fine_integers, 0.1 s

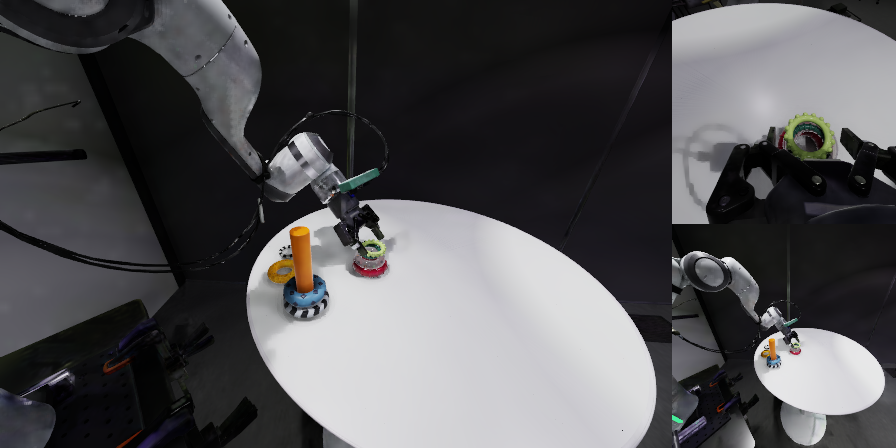R 687 -106 72, 13 -70 -70, -98 -18 0, 88. Camera 255 -416 428, 60 64 -48, 72 -69 -2
68671,-10572,7167,19332,-16164,8103,8773

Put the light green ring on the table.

68466,-10584,7317,19323,-16174,8067,8800
